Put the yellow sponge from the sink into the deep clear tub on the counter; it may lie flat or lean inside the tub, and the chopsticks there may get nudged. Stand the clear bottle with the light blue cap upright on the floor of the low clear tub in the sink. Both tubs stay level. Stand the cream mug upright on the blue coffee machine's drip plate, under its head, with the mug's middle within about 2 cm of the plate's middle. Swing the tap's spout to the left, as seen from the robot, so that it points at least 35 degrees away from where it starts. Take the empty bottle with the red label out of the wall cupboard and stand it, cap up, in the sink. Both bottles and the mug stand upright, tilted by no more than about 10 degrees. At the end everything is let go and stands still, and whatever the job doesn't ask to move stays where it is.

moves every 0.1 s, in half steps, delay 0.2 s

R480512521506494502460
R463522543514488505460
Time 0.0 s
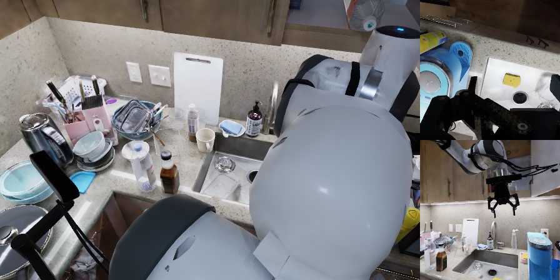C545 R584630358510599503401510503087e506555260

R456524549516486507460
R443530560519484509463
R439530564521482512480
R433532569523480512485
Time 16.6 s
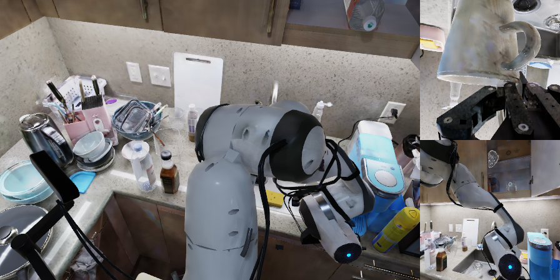C545 R585704392502548588401510497008e517574326

R573486463508518501491
R575484466510518501491e508524523
R572482471510516501491e504526524
R570482477508516501491
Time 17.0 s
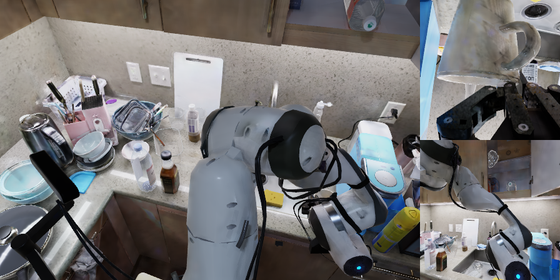C545 R594706384507548587401510503008e519577329

R566486481506514498491
R559484488508514499491
R553478494508512499491
R548476496510512499491e497518518
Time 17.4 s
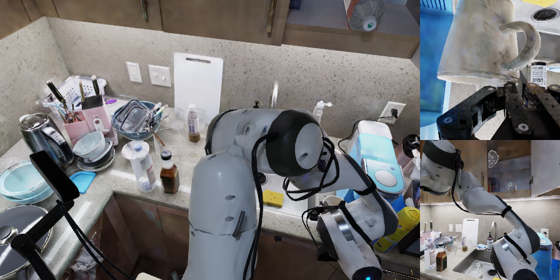C545 R599707380510549587401510506008e520580332

R546474497510510499491e493518517
R544474497508510499491
R542476497508510499491
R540476499508510499491
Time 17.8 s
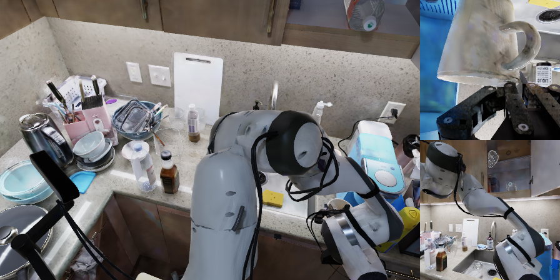C545 R603708378512548587401510508008e521583334

R538474501508510499491
R534472503508510499491e489510511
R532468504508510499491e489508509
R530468506510508499491
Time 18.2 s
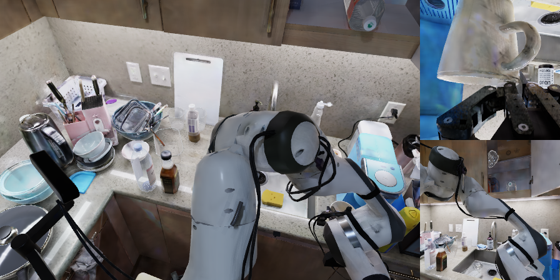C545 R605709376512549586401510509008e522585336

R525468508508508499491
R523468510508508499491
R517472509506506498491
R510480507
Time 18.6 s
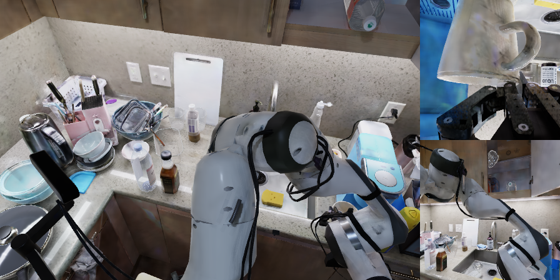C545 R607707376514547587401509511008e521586337

R504490502
hold
hold
R500502496
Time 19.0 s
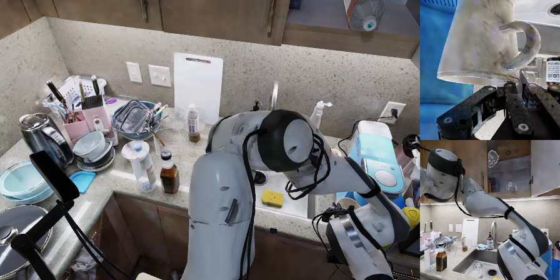C545 R609705377516545588401510513008e520586337

R500502496
R500502496
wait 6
R496502502
R496502502
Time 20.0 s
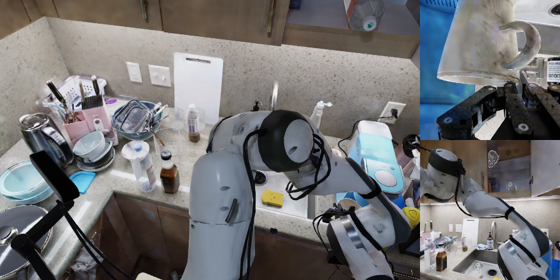C545 R609705377516545588401509513008e520586337

R502502502
R508504503
R514504503
R520506505
R523508508e505524518
R525508510e502528520
R525510512
R527510512
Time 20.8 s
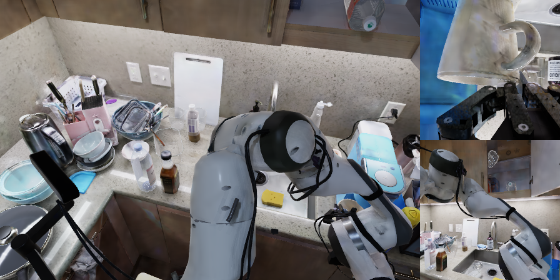C545 R611705377516544588401509514008e521587338

R527510510
R529508510
R529508510
R527506510
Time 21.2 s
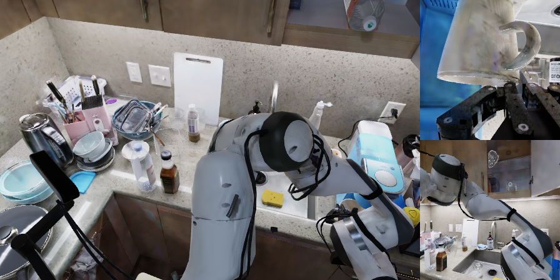C545 R612706377516545588401510513008e522589339

R527508510
R527508512e507528517
R527508512e507528517
R527510512
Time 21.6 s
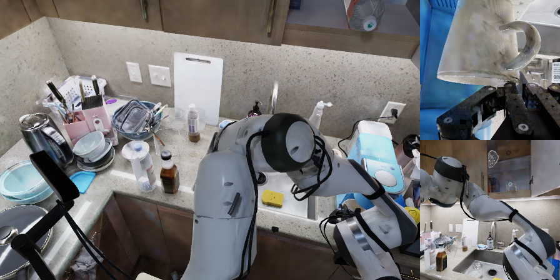C545 R615707377516545588401510513008e523591340

R527512510
R527510510
R529508510
R529508510
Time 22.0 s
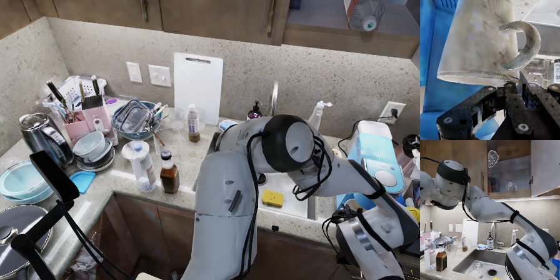C545 R618708378516545588401510513008e524594342

R527508512
R527510512
R527510512
R525510510
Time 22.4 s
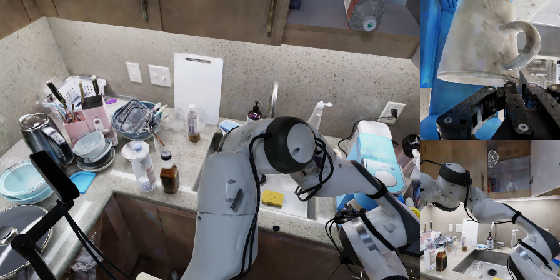C545 R621708378516545588401510513008e526596342

R523514510
R521518510
R519518509
R515520509
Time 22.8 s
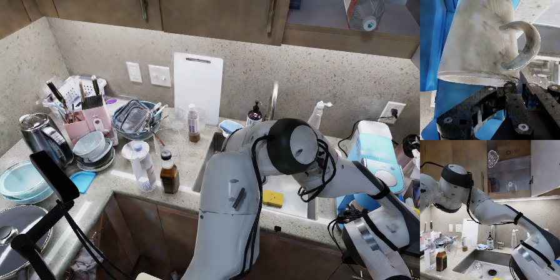C545 R623709378516545588401510513008e527597343

R513522509
R511520509
R511522509
R509522509
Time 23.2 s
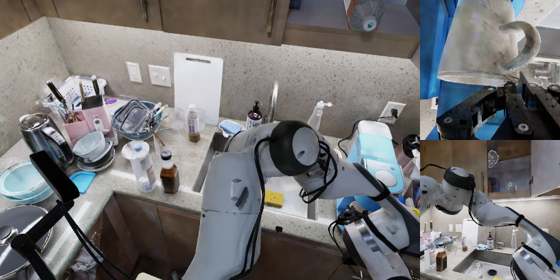C545 R624712379516545588401510513008e528599343

R509522509
R510518507
R500500500
R500500500500500500491
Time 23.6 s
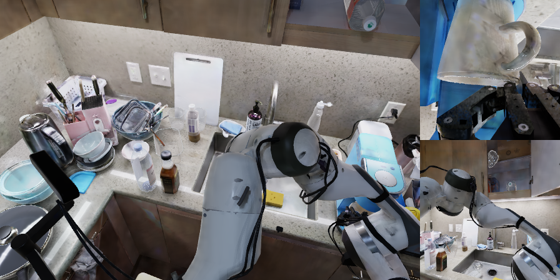C545 R624713379516545588401509513008e529601344

hold
hold
R500500500500500500540
R500500500500500500540
R500500500500500500540
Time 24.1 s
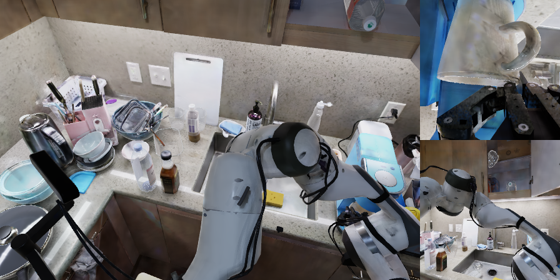C545 R624713379516544588401509513008e529601344

R500502498498500500534
R496488472498500500521
R490476445498500500508
R486474441
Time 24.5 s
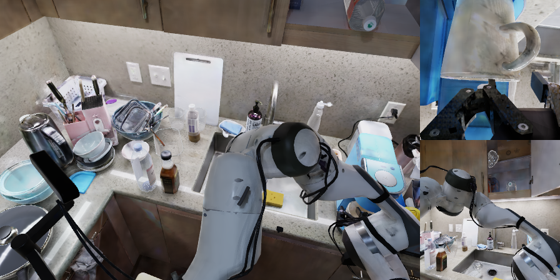C545 R624712379516544588401509513055e529600344

R455456428
R425440426494496504500
R401434458494494504500
R386432495494496504500
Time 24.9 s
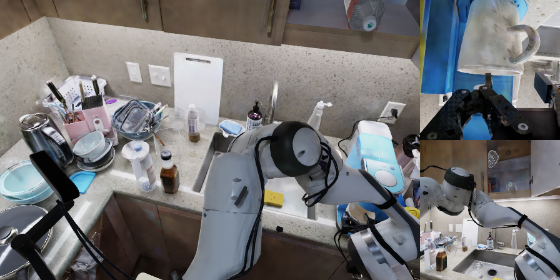C545 R625709370518544588402509515055e528599343

R378438525494494504500
R400462527494494504500
R407466533492494505500
R417468536491496507500
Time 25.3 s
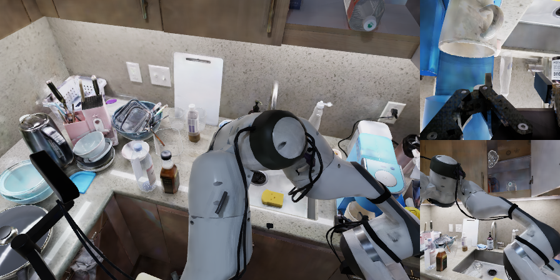C545 R614700369517546587401509514055e519589340

R418462544489498507500
R433468535491498507500
R432468545493496508500
R436470551493496508500
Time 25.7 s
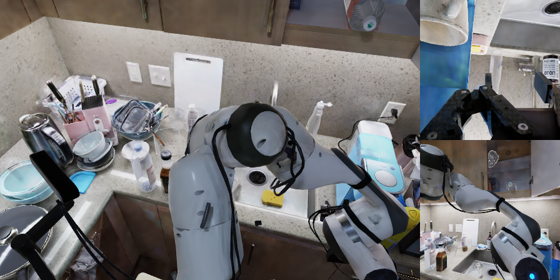C545 R604696375516549586401509513055e508582335

R439468560491498507500e465444437
R450472548491498507500e478450444
R455468561494498506500
R465466570494496506500
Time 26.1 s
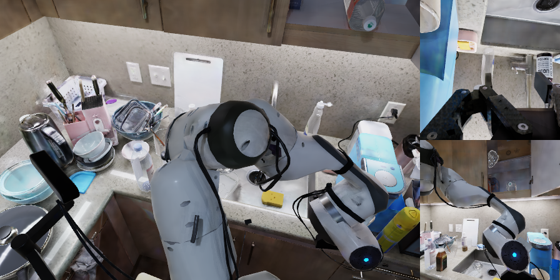C545 R595693384514553584401508512055e499577331

R468464582492496505500
R477470566494496506500
R478472573492496503500
R482474577492496503500
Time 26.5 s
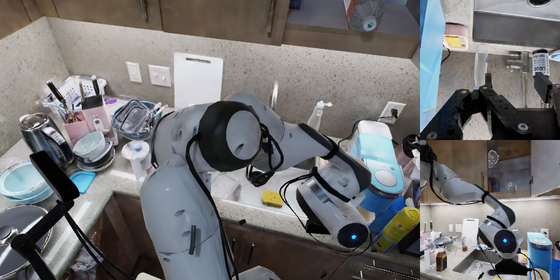C545 R591690393513554583401506512055e495575328

R483476589490496503500
R486480573490496503500
R488482577488496501500
R490484581488496501500
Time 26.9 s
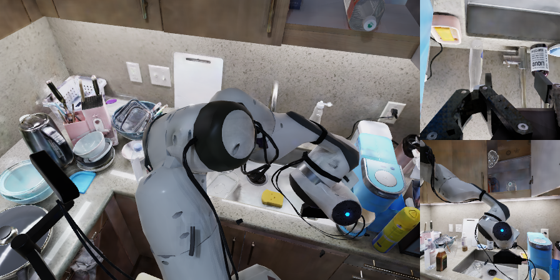C545 R588686405511556582401504511055e492575327

R491484592486496501500e499516516
R494490574488496499500e501516516
R498492578486498499500
R502492580486498499500
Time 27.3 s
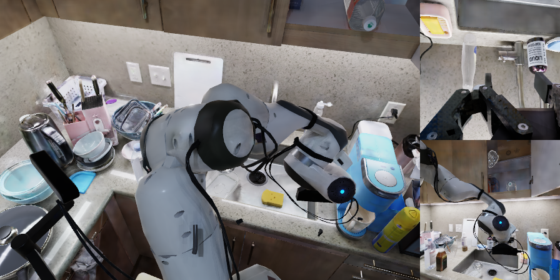C545 R585683415509557581401502510055e492576328

R503492590484498499500
R506496575486498497500
R506498579486498495500
R506498583486498495500
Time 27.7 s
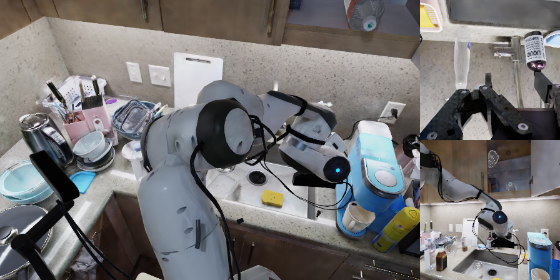C545 R584680426507559580400500510055e492578330

R503496594484498497500
R504496579486498497500
R506498583486498495500
R506498587486500495500
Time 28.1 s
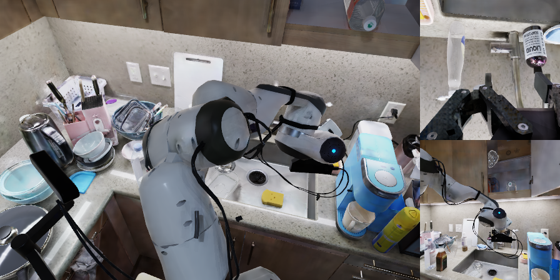C545 R582678437506562578400498509055e491582334

R505496597486500495500e515548539
R506500579488500495500e516540533
R504512583490500495500
R502524584490500495500
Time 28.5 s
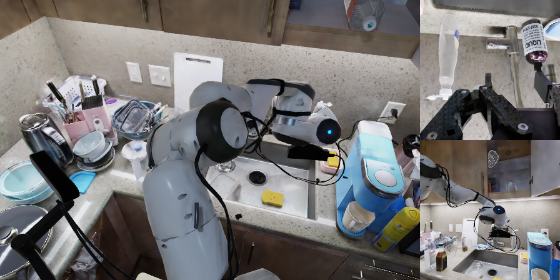C545 R581676448505565576400498508055e492587338

R502528582490500493500
R496542586490500493500
R488556585491500491500
R491550568491500491500
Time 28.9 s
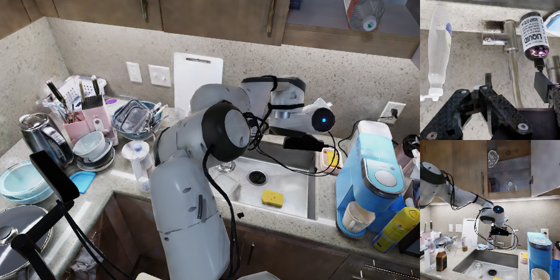C545 R579678460503566575400496508055e493593343

R474538552493502491500
R457524539495504492500
R437510533496506494500
R424500530496506494500e465498491
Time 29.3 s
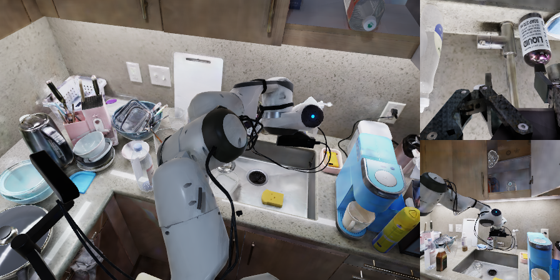C545 R575685467504567574400497508055e492600346

R413498534496508496500e461500491
R409498535496508496500
R409494541498508496500
R412494544498508496500
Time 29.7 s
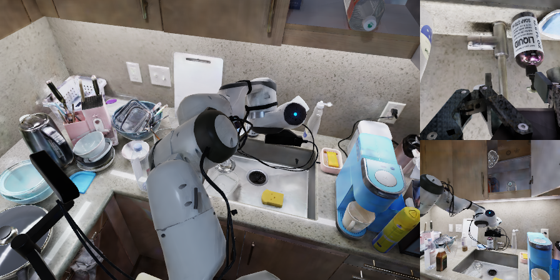C545 R567686471508568573401498512055e488601346

R420494550498508496500
R424496556496508494500
R431500565496508494500
R437502569497510492500
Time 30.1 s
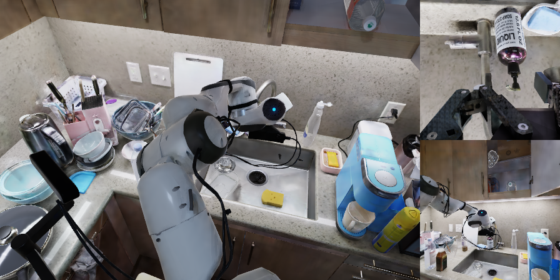C545 R554685475511568573402497517055e483602345

R451504559499506492500
R462504557501506492500e493546516
R468502552501504492500
R472500550499504492500
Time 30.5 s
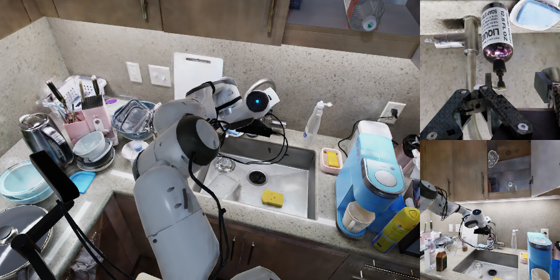C545 R545685483514569571402497522055e479607346

R474498548501504492500
R479498541501502492500
R483498537501500492500
R485498535501500492500
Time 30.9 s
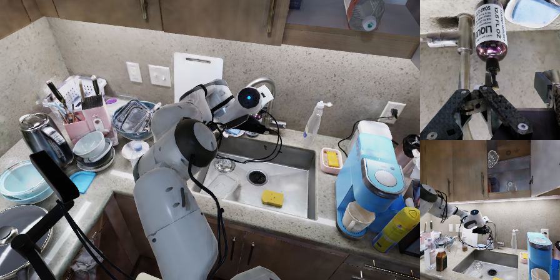C545 R542685487516569571403497525055e479611347

R485496535501500492500
R485496535501502492500
R483496537501502492500
R487496533501500492500
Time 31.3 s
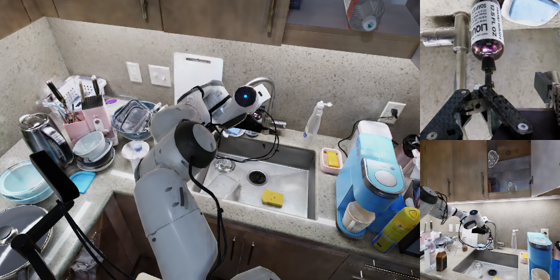C545 R540685489517569571403497526055e479613348

R490496527501500492500
R492496521501498492500
R495496520499498492500
R495496518499498492500
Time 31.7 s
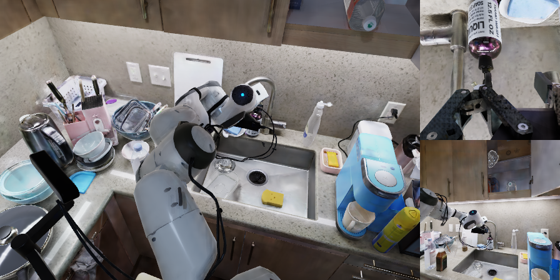C545 R539685491518569571404497527055e478615348

R495496518501498492500
R495496516
R497498512
R497498508
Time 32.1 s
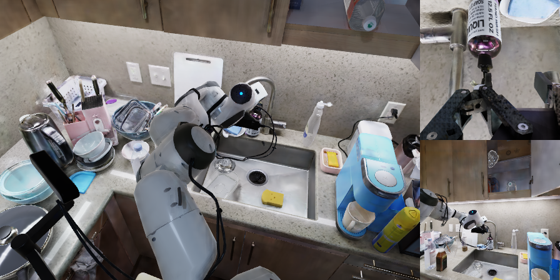C545 R539685492518569570403499526055e478616348

hold
hold
hold
hold
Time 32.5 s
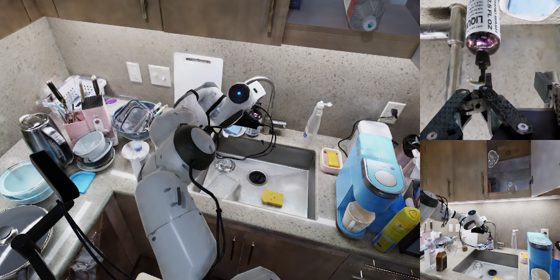C545 R538685494519568571403501526055e479617349

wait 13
R496478472
R492456447498500502500
R473444428494494502500
R452438414490488501500
R435440407486484501500
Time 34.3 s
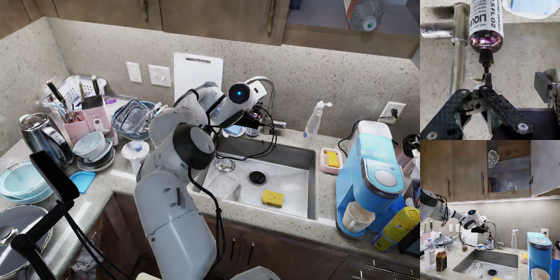C545 R540683492521567571404501527055e477615348

R446462422486484501500
R437478427482480501500
R429488432478476498500
R419488434476474496500
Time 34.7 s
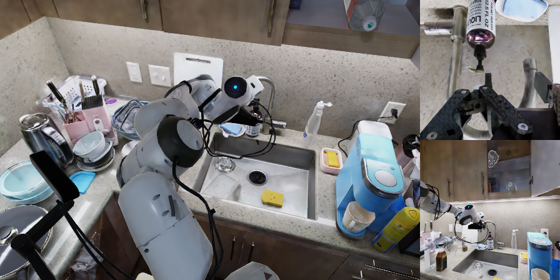C545 R532674482518570569403503522055e471603340

R434488447482478497500e483444455
R428486446482478497500e486442453
R424486444480476498500
R414482439476474500500
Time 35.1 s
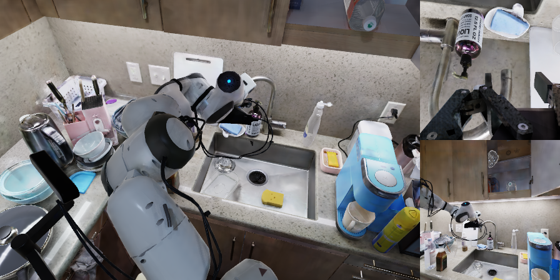C545 R523673476514575564401507513055e467597335

R432482451482480503500
R430480449482480501500
R426482446480478500500
R416482442478476498500
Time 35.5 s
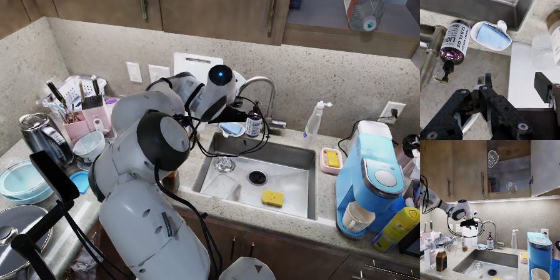C545 R513672471509581558400510502055e465591329

R433482453482480501500
R430478451482480501500
R428480446480478498500
R418478444478476498500
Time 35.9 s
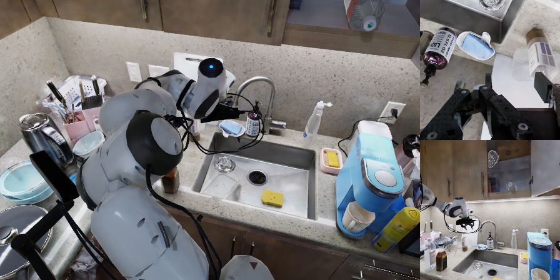C545 R502670464505586550401512489055e462587324

R433478455484482501500
R429478453484482501500e505462462
R428478448482480501500e507462462
R416476444478476500500
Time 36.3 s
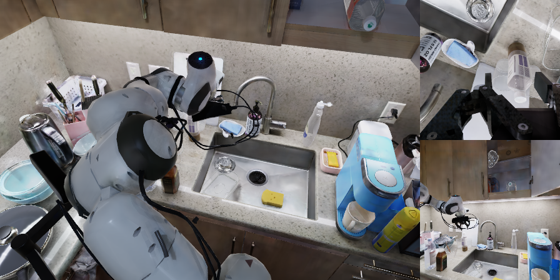C545 R492669459502590543403513479055e461585320

R431476455484480503500
R427476454484480501500
R425478454484480499500
R416478448480478498500
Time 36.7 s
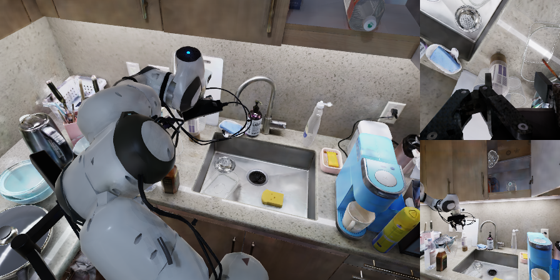C545 R482668452500594534406512468055e460582316

R431478461486482499500
R427476462486482501500
R425478460486482499500
R415480455482480499500
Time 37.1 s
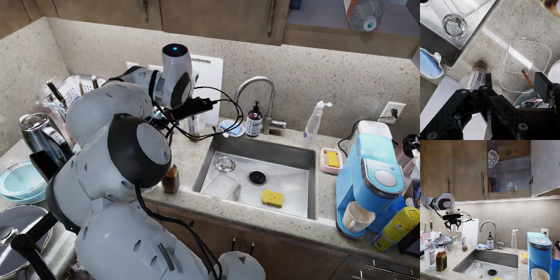C545 R471668446499596527409510459055e459581313

R432478465486484499500e509484487
R428480465486484499500e509484489
R423484462486482501500
R409488455484480503500
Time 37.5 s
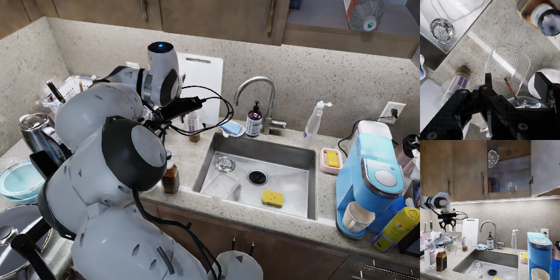C545 R463668441500598520413509452055e458580311

R426486464488484503500
R422488464488486501500
R421492460488484499500
R413494455486484499500
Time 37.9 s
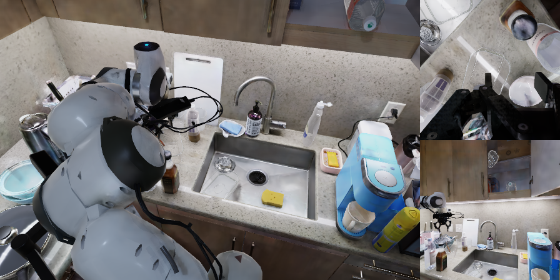C545 R453669435499599513417506445055e457580309

R428492467488486499500
R434494469490488499500
R444496474492490499500
R448498476492490499500
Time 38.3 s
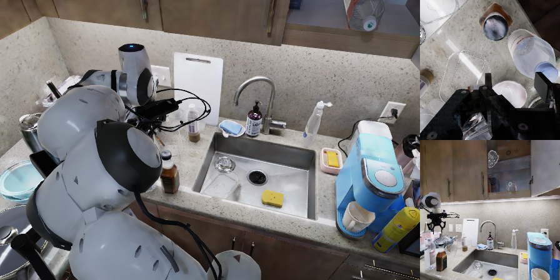C545 R441670429499600506421503438055e456580308

R451498478492492497500
R457496483494492498500
R465494487496494498500e500502504
R471496492496494498500
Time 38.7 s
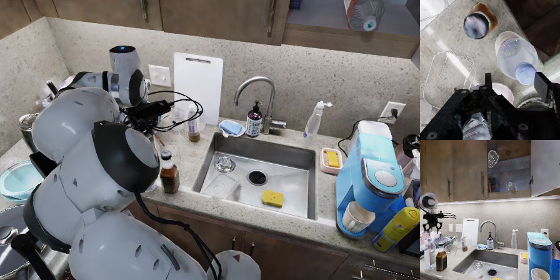C545 R435671425498600503424500435055e455581308

R473496492496494498500
R475494492496496498500
R474492494496496498500
R476492494
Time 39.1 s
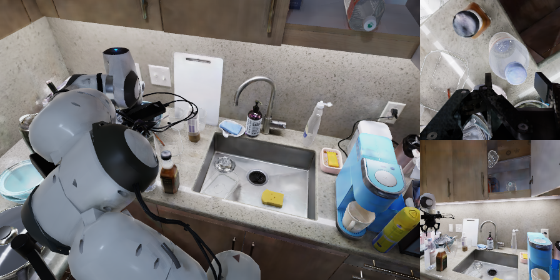C545 R432672424499600502425500434055e455581307

R480492497
R484492499
R488492501
R490492501
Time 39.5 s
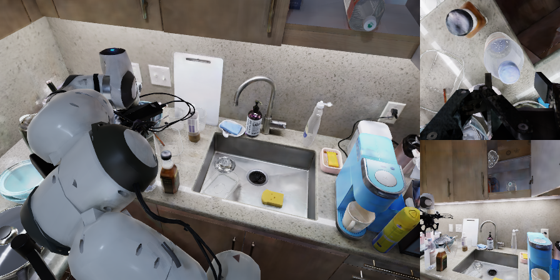C545 R430672423499600501425500433055e455581307

R490492501
R490492501
R492494501
R496496504
hold
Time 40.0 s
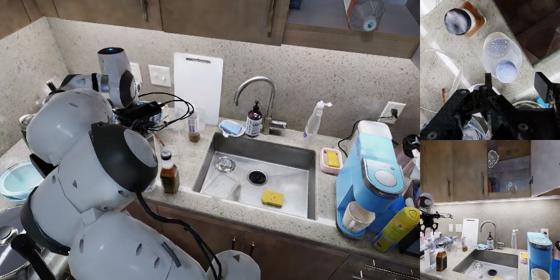C545 R429672422499600500426500433055e455581307

R502502504
R504504504
R502504502
hold
